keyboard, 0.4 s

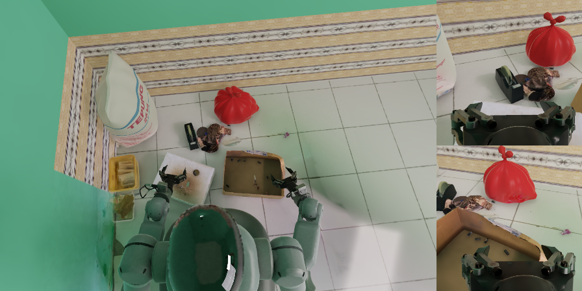R 302 1357 347, -30 60 74, 92 -1 39, 89. L -235 1345 368, 14 58 80, 99 -1 -17, 97. Camera 1584, -1 94 34, 100 1 0

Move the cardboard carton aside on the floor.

R> a33 f16 s25 k2 q15 l2 x1
